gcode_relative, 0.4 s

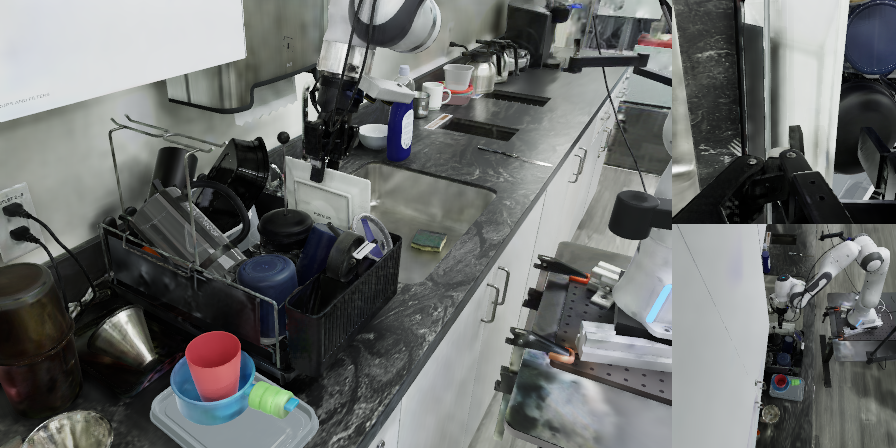R 568 147 386, 6 30 -95, 11 95 30, 36. Camera 159 918 776, 39 -78 -49, -89 -45 1

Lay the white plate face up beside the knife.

G91 G1 X-0.3 Y0.1 Z0.0 A0.0 B0.0 C0.0 S36.0
